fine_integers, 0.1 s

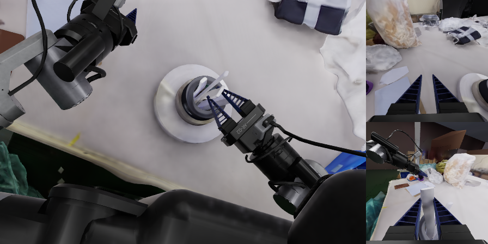R 320 30 254, 50 86 -8, 87 -49 10, 31. L 458 278 221, 87 -24 -44, -27 -96 0, 30. Camera 93 230 849, 22 -23 -95, 27 -92 29
31993,2956,25371,-16322,-10514,-15948,3139,45767,27847,22065,25234,-3538,15794,3014

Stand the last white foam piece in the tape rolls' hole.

32012,2838,25079,-16357,-10554,-15943,2450,45767,27864,22036,25243,-3541,15799,3048
